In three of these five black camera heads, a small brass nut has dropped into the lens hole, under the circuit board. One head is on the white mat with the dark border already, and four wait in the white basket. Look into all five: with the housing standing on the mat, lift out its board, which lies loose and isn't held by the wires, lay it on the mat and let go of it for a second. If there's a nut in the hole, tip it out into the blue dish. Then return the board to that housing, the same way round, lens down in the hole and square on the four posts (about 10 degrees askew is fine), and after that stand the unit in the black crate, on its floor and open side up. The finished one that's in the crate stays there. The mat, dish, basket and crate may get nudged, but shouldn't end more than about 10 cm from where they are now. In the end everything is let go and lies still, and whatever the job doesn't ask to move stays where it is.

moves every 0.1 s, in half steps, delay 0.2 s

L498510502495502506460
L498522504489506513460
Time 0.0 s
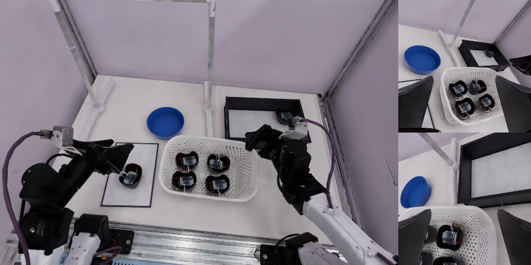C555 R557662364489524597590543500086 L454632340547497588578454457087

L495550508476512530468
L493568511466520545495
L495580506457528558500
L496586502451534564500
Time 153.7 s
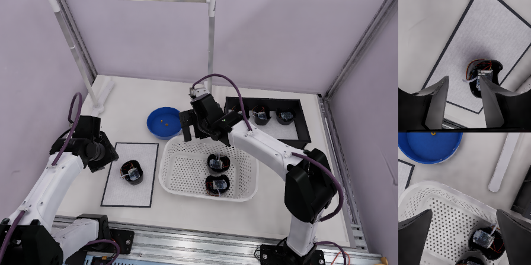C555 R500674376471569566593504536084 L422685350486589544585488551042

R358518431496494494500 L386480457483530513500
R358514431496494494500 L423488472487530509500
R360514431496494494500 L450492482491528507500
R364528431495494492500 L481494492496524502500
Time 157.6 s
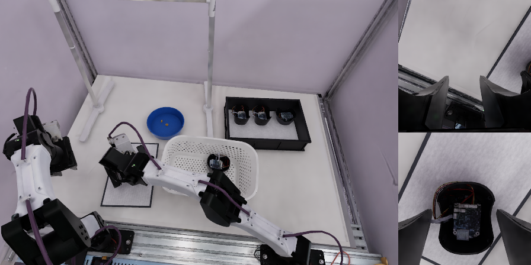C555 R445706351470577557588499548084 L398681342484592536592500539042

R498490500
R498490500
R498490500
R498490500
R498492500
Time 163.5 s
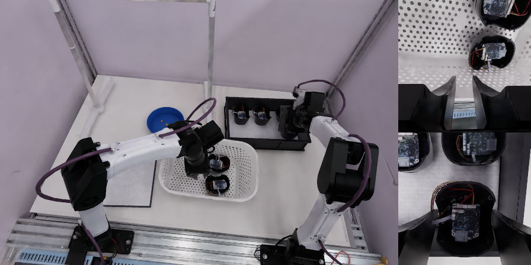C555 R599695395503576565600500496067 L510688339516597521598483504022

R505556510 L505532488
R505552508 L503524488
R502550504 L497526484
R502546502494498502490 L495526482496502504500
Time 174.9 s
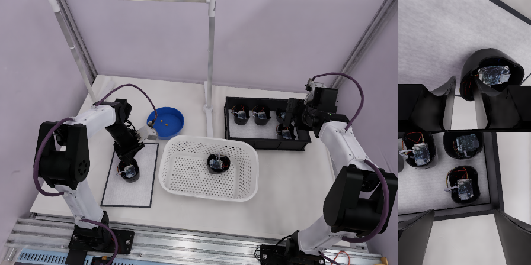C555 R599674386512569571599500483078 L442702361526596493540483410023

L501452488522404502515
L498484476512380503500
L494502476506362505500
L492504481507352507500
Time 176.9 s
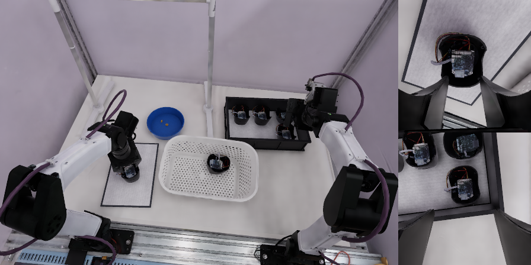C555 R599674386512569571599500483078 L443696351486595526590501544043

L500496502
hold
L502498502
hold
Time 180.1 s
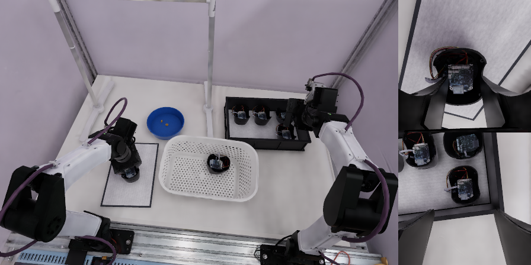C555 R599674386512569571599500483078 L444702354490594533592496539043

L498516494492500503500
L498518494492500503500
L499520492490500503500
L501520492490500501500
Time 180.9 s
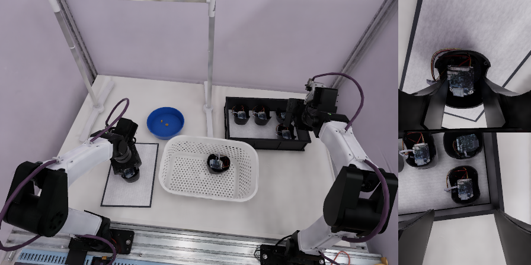C555 R599674386512569571599500483078 L443704353488595530592499539044

L503518492494500500500
L503518492494500500500
L501518492492500501500
L501518492492500501500
L501518492494500500500
L503518492494500500500
L503518492494500500500
L503518492494500500500
L501518492494500500500
L501508492498500498500
L501498492502500498500
L503478494513500493500
L503458494523498490500
L504440496529498488500
L504426504533496487500
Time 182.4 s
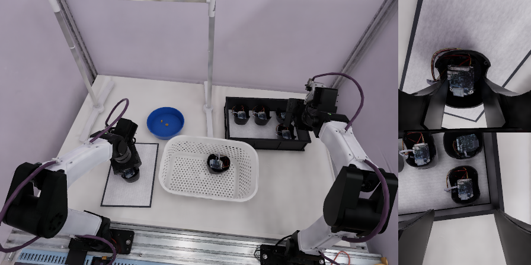C555 R599674386512569571599500483078 L443703352489594533592497539044

L504456502506498498500
L501492494476500506500
L501512490461500511500
L502504496467500511500
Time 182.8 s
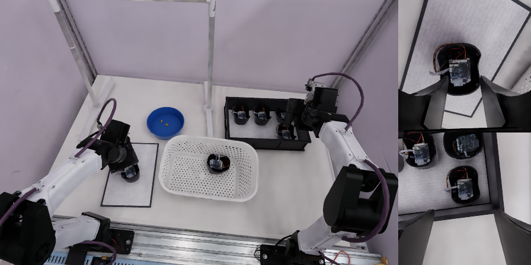C555 R599674386512569571599500483078 L443695353492591542592490539044

L502488496482500505500
L500478498494498502500
L500480500
L502482502
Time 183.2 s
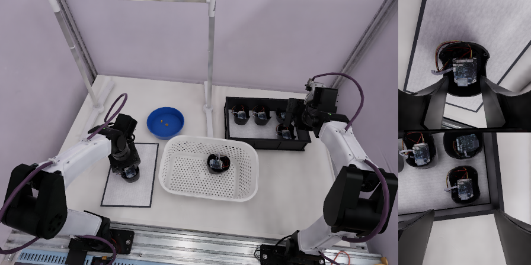C555 R599674386512569571599500483078 L443699352488595527592501539044

L502482504
L502482506
L502484506
L502490504
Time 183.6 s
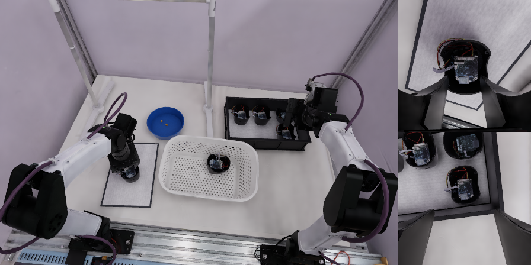C555 R599674386512569571599500483078 L443698352488596526592501539044

L500496500
hold
hold
hold
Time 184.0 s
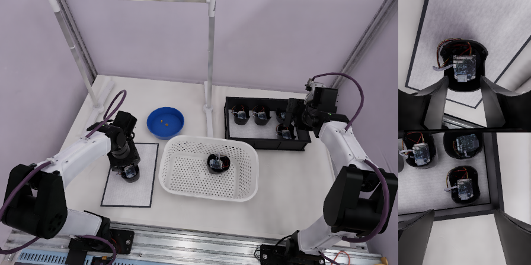C555 R599674386512569571599500483078 L443697352488596526592501540044

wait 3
L500506506506500500500
L501512510512498497500
L503520512514498497500
L501530508514498495500
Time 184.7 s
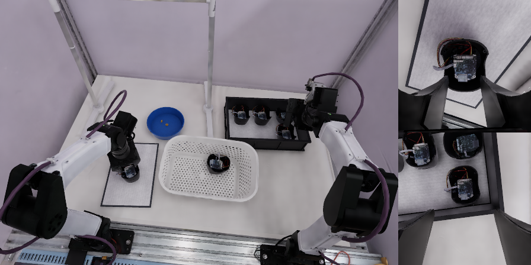C555 R599674386512569571599500483078 L443697353487595527592501540044

L500532502510498497500
L500530502508500497500
L500520502508500497500
L500516500506500498500
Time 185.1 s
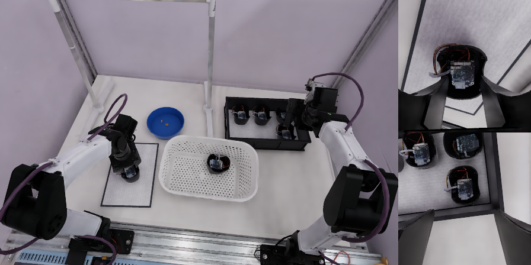C555 R599674386512569571599500483078 L443700354488594531591498541044

L498512498
L498510496
L498510494
L498510494
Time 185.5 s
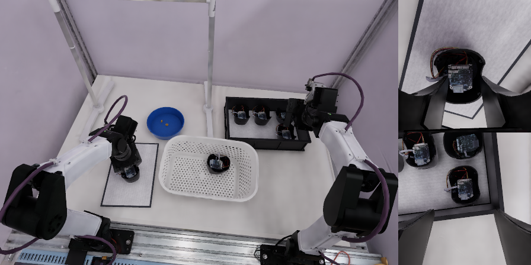C555 R599674386512569571599500483078 L443701354489594532591497541044

L498508494
L498504498
hold
L500504498498500500500
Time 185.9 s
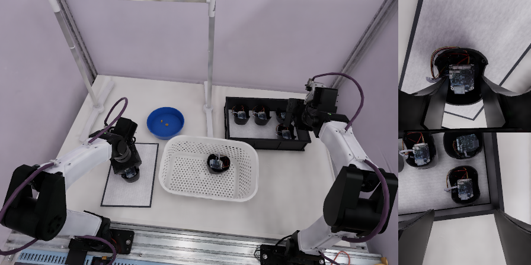C555 R599674386512569571599500483078 L443702354489594533591497541044

L500510496494500500500
L499516492492500503500
L497522490488500503500
L497528488486500503500
L497530486484500503500
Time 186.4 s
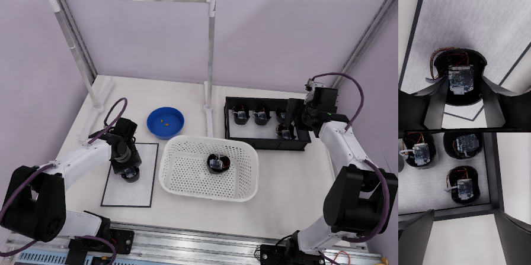C555 R599674386512569571599500484078 L443702354489594533591497541044

L497524488488500503500
L499516492492500503500
L499512492494500502500
L500512494494500500500
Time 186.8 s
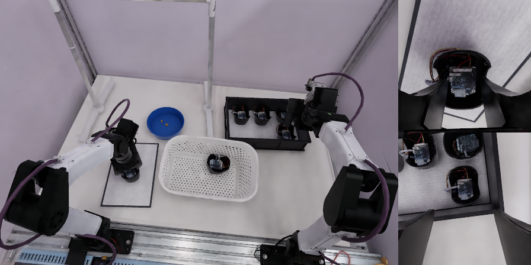C555 R599674386512569571599500484078 L443705353488595529591499541044

L498512494494500502500
L497510492492500503500
L499510492494500500500
L498506494
L498502496
L500502496
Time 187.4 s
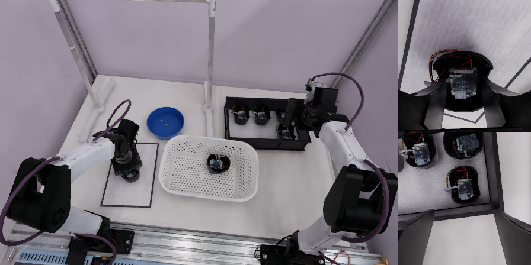C555 R599674386512569571599500484078 L443706353487595528591500540044

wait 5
L500500498498500500480
L500500498498500500480
L500500498498500500485
L500500498498500500490
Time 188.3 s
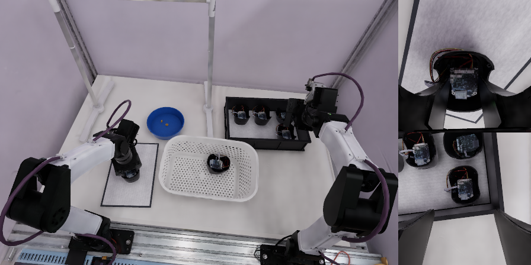C555 R599674386512569571599500484078 L443706352487595528591501540037

L500500498498500500490
L500500498498500500490
L502492502502500500490
L502482504506500498490
L503460512518500495490
L506438520527500492490
L497410512539500489490
L488396501543500488490
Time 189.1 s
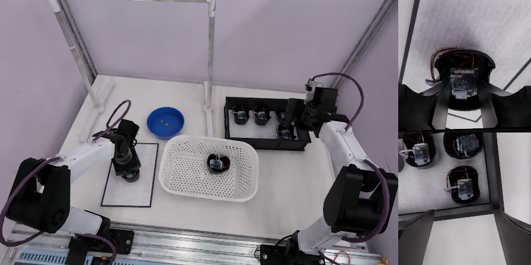C555 R599674386512569571599500484078 L443704352488595529591499540035

L457432445522500500490
L429476393495502510490
L423532376477504518490
L428560382471506518490
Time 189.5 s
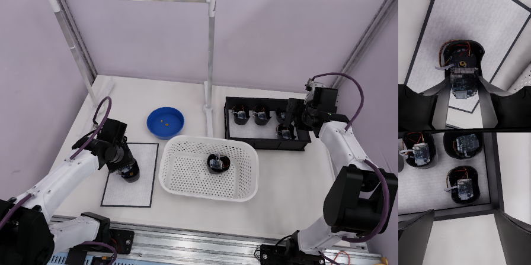C555 R599674386512569571599500484078 L439691348491589545590488541035

L458568425479508514490
L479564466491508509490
L496548498500508504490
L499534518510506501490
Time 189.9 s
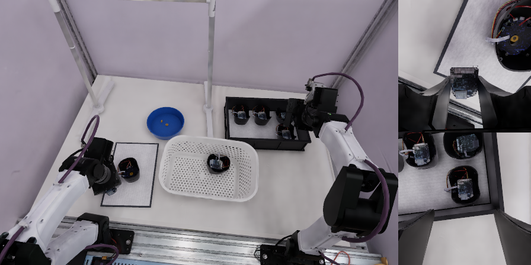C555 R599674386512569571599500484078 L430702331485594530591502542035

L502518528514504501490
L503510532516502501490
L502508530514502501490
L502508526514502501490
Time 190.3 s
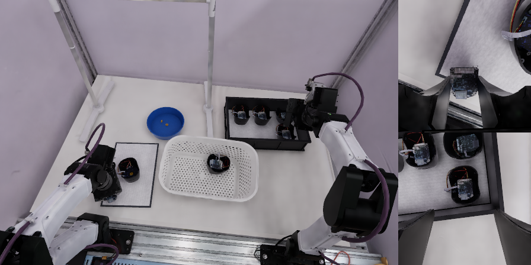C555 R599674386512569571599500484078 L429707330484595528591503540035

L500504524512502501490
L500500522512502501490
L500496524512502501490
L502494522512502501490
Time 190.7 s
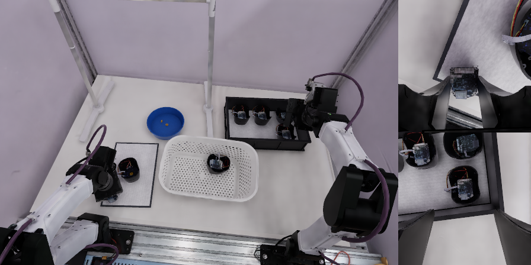C555 R599674386512569571599500484078 L430709330484594529591503540035

L502496520510502501490
L500496520510502501490
L499496518510502501490
L499496512508500501490
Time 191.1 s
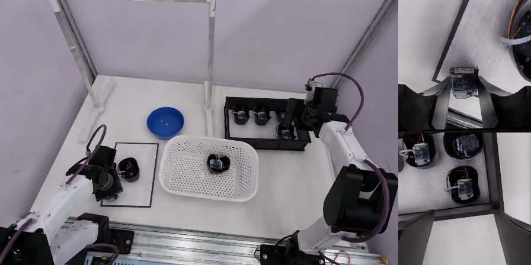C555 R599674386512569571599500484078 L430709332485594531592502540035

L499496508
L498496504
hold
hold
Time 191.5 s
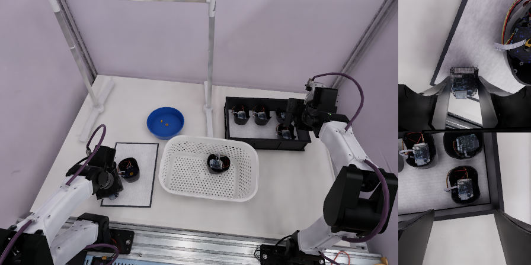C555 R599674386512569571599500484078 L430708333485593534592500540035

hold
hold
hold
hold
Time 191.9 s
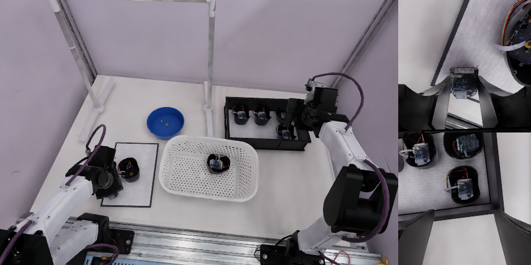C555 R599674386512569571599500484078 L429708333484593534592501540035

hold
L500500498498500498518
L500500498498500498518
L500500498498500498516
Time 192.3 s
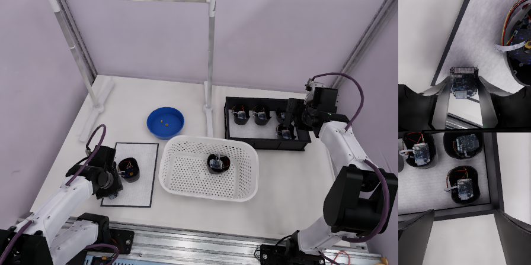C555 R599674386512569571599500484078 L429708333484593534592501540036

hold
hold
hold
hold
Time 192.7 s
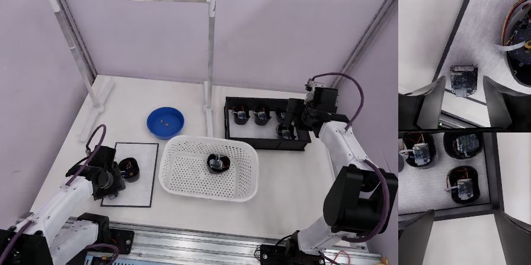C555 R599674386512569571599500484078 L430708333484593534592501540052

L502486498
L502472500
L502432502
L503394510
L521390538481500490535
L541410555456500480535
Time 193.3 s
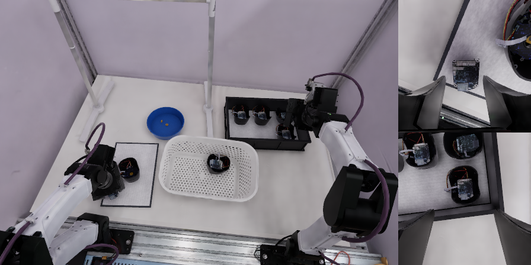C555 R599674386512569571599500484078 L430702334484593533592501540051

L560454569429500472525
L570492572415500465500
L567508553419500463500
L557502537429498462500
